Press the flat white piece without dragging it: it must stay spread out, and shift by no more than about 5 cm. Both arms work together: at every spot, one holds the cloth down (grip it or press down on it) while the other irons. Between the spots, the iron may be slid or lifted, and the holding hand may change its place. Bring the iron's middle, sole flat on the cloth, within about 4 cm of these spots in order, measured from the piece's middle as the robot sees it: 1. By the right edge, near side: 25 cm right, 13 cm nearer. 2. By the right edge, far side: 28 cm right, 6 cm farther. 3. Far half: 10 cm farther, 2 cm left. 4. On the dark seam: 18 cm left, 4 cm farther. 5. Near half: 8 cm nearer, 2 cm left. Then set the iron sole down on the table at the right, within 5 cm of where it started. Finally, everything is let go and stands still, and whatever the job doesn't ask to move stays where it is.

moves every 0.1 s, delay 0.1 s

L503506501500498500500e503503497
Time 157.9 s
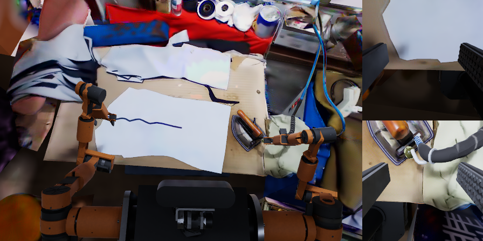C567 R608801349499597526600502495072e626784287 L411799372501600498600499496074e404772321

L511524503501491501500e508511488
L522543506503484502500e516520477
L529558506504480503500e523525468
L533564503505479503500e527526463
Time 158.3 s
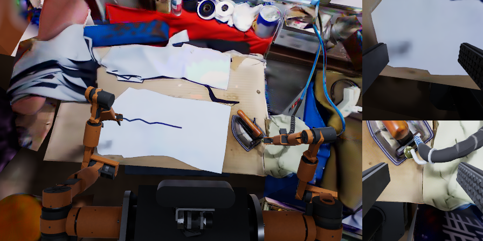C567 R608801349499597526600502495072e626784287 L418811375500600502599500515074e409777315

L535564498506480503500e527525460
L532556495506483502500e525520462
L526542495505487501500e520514469
L516526494503493501500e512508480
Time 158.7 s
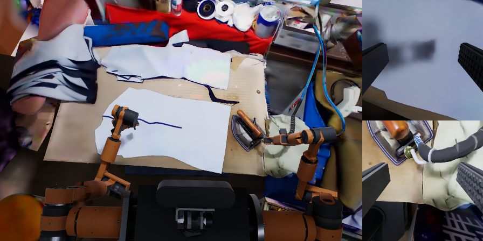C567 R608801349499597526600502495072e626784287 L432835376495599511590500544074e419786300

L506511495e504503491
L501503497
L499501498
L499501498
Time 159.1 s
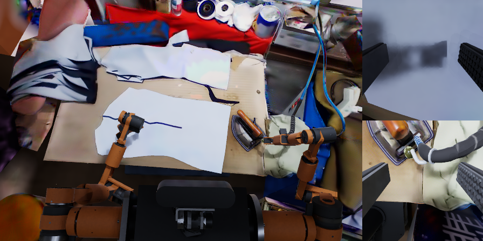C567 R608801349499597526600502495072e626783288 L435840374494599513588500547074e422788296

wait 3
R497500504500497500500e500499502
R491498516501490500500e500497509
R483496529503481501500e500493516
R476494538504475501500e500491521
R472493542505473501500e499488525
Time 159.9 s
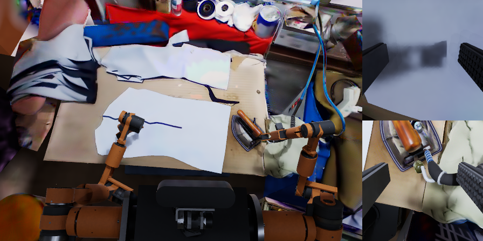C567 R603800358493596527599503516072e626782292 L435840374494599513588500547074e422788296

R472491542506474501500e499487525
R475491538506477501500e500487523
R480493529504482501500e500489518
R487495518503490501500e499493511
